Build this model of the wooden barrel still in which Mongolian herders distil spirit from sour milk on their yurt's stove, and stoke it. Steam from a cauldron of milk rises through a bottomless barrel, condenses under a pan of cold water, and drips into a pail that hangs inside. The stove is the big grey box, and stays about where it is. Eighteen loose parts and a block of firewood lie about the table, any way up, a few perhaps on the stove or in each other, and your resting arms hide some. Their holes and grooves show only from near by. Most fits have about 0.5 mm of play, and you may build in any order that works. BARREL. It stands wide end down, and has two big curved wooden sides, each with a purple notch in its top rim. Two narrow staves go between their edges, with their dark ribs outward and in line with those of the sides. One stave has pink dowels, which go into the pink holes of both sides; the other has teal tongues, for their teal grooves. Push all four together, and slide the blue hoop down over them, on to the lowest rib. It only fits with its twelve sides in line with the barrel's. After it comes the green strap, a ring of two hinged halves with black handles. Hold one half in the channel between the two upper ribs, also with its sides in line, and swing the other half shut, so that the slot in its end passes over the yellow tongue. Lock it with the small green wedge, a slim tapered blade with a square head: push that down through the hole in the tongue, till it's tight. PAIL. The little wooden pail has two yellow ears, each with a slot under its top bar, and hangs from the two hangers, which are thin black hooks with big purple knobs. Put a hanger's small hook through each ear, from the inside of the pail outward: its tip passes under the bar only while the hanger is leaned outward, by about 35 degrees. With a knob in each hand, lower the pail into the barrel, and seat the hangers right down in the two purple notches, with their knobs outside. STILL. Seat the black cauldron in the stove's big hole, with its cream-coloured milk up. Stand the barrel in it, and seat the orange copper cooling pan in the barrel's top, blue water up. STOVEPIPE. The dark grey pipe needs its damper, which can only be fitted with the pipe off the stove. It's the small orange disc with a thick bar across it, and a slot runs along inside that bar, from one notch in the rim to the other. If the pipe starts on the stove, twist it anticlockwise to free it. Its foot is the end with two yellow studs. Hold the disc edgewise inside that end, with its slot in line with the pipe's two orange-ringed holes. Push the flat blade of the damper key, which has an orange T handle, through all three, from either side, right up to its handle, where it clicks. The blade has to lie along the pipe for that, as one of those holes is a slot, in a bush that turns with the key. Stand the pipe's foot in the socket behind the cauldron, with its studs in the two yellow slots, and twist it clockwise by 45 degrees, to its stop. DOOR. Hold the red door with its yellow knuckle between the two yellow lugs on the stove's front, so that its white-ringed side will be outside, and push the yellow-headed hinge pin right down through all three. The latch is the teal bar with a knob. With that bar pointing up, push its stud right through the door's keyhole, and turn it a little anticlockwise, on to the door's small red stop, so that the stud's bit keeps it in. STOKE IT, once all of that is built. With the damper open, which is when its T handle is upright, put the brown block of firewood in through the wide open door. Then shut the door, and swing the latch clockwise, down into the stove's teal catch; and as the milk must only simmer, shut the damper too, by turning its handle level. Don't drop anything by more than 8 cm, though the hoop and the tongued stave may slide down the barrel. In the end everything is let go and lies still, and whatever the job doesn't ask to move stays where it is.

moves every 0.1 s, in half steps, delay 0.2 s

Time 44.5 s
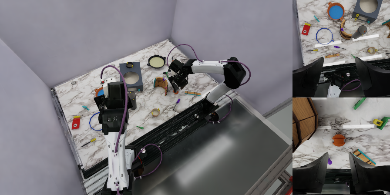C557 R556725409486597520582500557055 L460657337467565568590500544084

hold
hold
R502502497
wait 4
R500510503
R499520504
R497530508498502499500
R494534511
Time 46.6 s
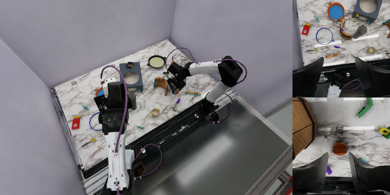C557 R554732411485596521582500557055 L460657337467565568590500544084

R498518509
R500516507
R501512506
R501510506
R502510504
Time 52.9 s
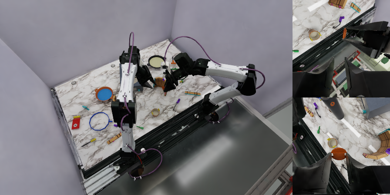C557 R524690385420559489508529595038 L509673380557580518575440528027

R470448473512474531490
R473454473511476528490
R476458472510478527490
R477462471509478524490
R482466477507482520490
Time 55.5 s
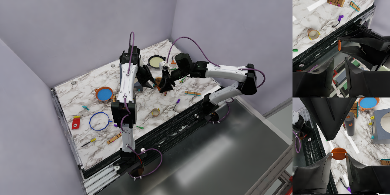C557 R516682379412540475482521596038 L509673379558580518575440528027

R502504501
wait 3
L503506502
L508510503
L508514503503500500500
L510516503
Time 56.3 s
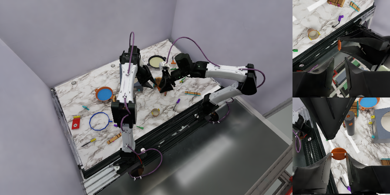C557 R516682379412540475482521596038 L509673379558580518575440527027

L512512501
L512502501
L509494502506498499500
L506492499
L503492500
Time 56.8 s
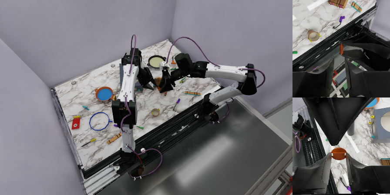C557 R516682379412540475482521596038 L511677380558580518575440528027

L502492497
L502492497
L504492495
L502492494
L502494497
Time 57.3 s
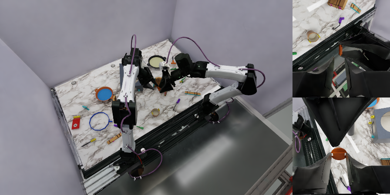C557 R516682379412540475482521596038 L511677380558580519574440528027

hold
hold
L502506501
L505510504
L508512503
L509512504
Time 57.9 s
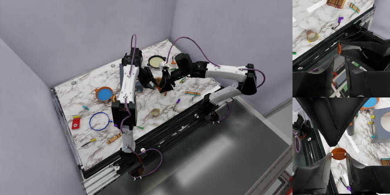C557 R516682379412540475482521596038 L512676380558579520574439528027

L508512506
L508512506
L508512506
L508510506
L508508506
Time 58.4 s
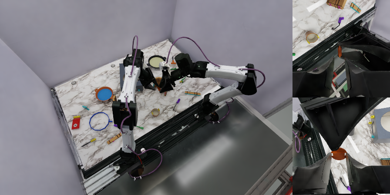C557 R516682379412540475482521596038 L513679380558580519575439528027

L508508506
L508510506
L508510506
L506506505
L502502504
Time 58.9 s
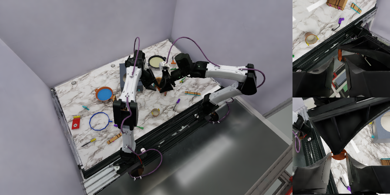C557 R516682379412540475482521596038 L515681381558580519575440528027

hold
hold
hold
L499498502503500500473
L500498500503500500473
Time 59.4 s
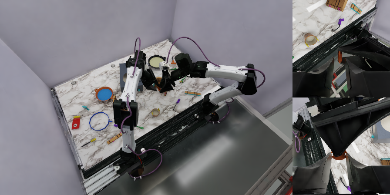C557 R516682379412540475482521596038 L515682381558580519575439528027

L500498500502500501484
hold
hold
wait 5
R500500500500500500516
R500500500500500500516
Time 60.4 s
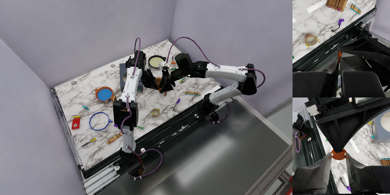C557 R516682379412540475482521596038 L515682381557580520575439527003

R500500500500500500514
hold
hold
hold
hold
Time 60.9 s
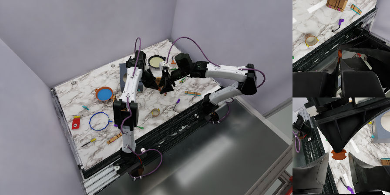C557 R516682379412540475482521596052 L516682381557580520575440527003

R504498501
R509496502
R514494505
R519492504
R525488503
R530484503
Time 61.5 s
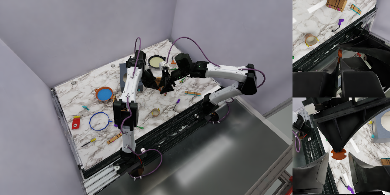C557 R517682379412541475483521596052 L516681381557580520575440527003

R533482502
R533484502502494501500
R530484500503494502500
R527482497503492502500
R522482497502492504500
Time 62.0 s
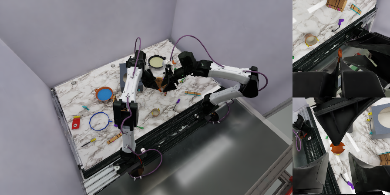C557 R521681381412541477485522596052 L516681381557580520575440527003

R523482499502492504500
R523480499502492504500
R518480496502492504500
R512480494502492504500
R508484493503492502500
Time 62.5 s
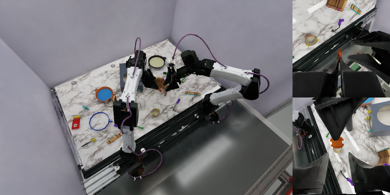C557 R525680382412541477485523596052 L516681381557580520575440527003

R506486495503494502500
R505486496505494504500
R504488495504496505500
R502488497502496504500
R502490497
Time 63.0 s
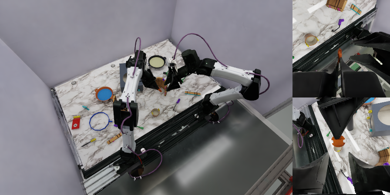C557 R526679382412541475483522596052 L516681381557580520575440527003

R501494498
hold
hold
hold
hold
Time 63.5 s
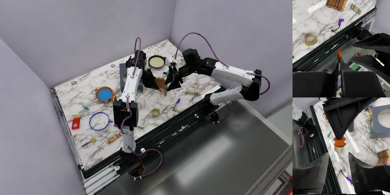C557 R526677381412540474481521596052 L516681381557580520575440527003

R507514528498512493516 L488500499509510504498
R515526556495526486516 L476500495517520510498
R516528559494526485512 L476500495519522512498
R518536566492530481500 L469498492522526517498
R518544570489534477500 L460496490527530520498
R517540565491532478500 L462496491526526519498
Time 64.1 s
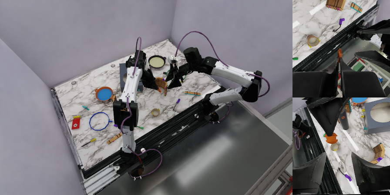C557 R528679388411542482491523597068 L515681381557580520578440519003

R519542572491536478500 L454494491526528522498
R521542575491538478500 L451492489529530524498
R517536568492534481500 L454492491526526522498
R519540572490538480500 L453492490527530525498
R521540575488540479500 L450492490528532526498
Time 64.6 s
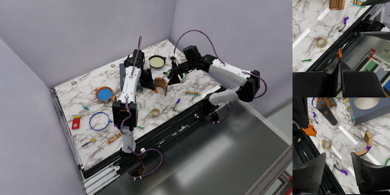C557 R532685400414551495511528595068 L510681380554581521583444499003

R519536569490536480500 L456494492524528525498
R521538575490540480500 L453494490524530525498
R524542578489542477500 L450494490524534528498
R522536568492538481500 L454492491522530524498
R524540575490540480500 L450494490521532525498
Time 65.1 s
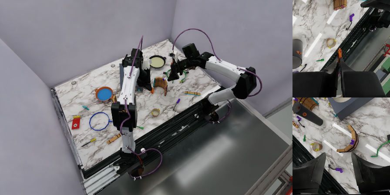C557 R535691412420559509532530590068 L505681379550584522586454479003

R526542579490542480500 L447494491523534527498
R524534572492538481500 L452496491519530524498
R524538578492542481500 L452496491521532525498
R525538581493542480500 L450496490520534527498
R524534572493540482500 L453496493519532524498
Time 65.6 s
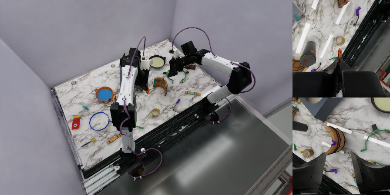C557 R539697425430568520553530579068 L499680378546586522584465459003

R526538579494542481500 L450496493518534526498
R528540583494544481500 L449498495517536528498
R523532577498540483500 L455498494514532525498
R528536583496544482500 L452504494514534525498
R528538586496544482500 L449510495513538527498
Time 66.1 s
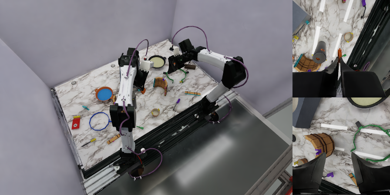C557 R543704437442576529570528566068 L493680378542588522578478441003

R525530581499540484500 L452512494509534524498
R528536583498544483500 L452516494508536526498
R531538583497546480500 L452520494505538526498
R526532579499542482500 L455520494504534525498
R532538584497544480500 L452526494501536526498
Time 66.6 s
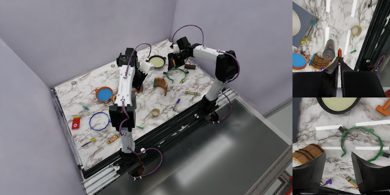C557 R546710450456582536584523549068 L488681378537590521567490426003

R538544580495546479500 L451534496498538526498
R536538572497542480500 L455536497497536525498
R539542571495544479500 L454546498492536524498
R540542564494542478500 L457554498489536524498
R538540566494542478500 L457558498485536524498
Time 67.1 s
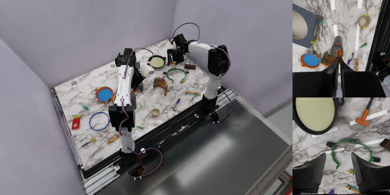C557 R549715465471586542594516531068 L483682379532593520551501414003

R535534543494534481500 L465550494486526519498
R533532532496530482500 L473542490486518515498
R533528527496528482500 L477532488487510510498
R529524531498526483500 L481530486487506510498
R530528530496526485500 L482530484487504508498
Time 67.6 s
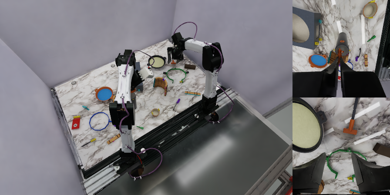C557 R552719475484589544598510515068 L479686381527595516537504407003

R532528521496524485500 L482528484487502508498
R530526517496522485500 L485526486488502506498
R525522516498520486500 L489518492491500506498
R525522516497518488500 L495510496
R525524516497518488500 L500504497
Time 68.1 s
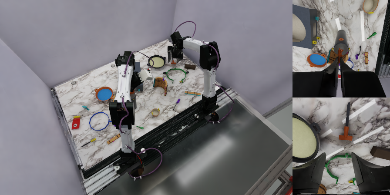C557 R554722480491589544600507507068 L477688379525596511535502406003

R526522512497516488500
R522520507497516488500
R520516500497512488500
R520514500498512489500
R518516499498510489500
